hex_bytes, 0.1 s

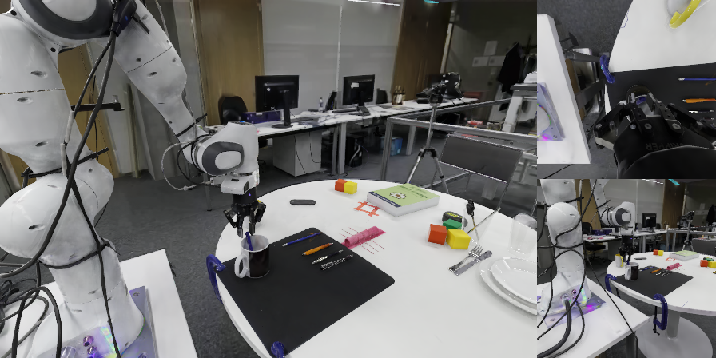R -85 461 726, -3 100 0, 90 2 44, 30. Camera 578, -1 36 93, 100 3 0

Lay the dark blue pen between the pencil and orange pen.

8027F880380B8087F7A73
